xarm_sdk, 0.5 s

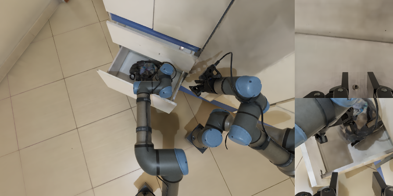R 309 -389 502, 50 2 -86, 1 -100 -2, 42. L 515 -247 187, 11 41 -91, -91 -33 -26, 23. Camera 293 -14 1269, 18 -19 -97, -71 -70 0
right.set_servo_cartesian([309.3, -389.2, 501.9, -178.9, -30.2, 0.0])
right.set_gripper_position(409)
left.set_servo_cartesian([515.5, -247.5, 187.3, -164.2, 19.6, -64.6])
left.set_gripper_position(224)

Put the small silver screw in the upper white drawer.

right.set_servo_cartesian([309.3, -389.3, 502.0, -178.9, -30.2, -0.1])
right.set_gripper_position(404)
left.set_servo_cartesian([518.0, -243.7, 182.5, -164.1, 19.5, -64.5])
left.set_gripper_position(221)
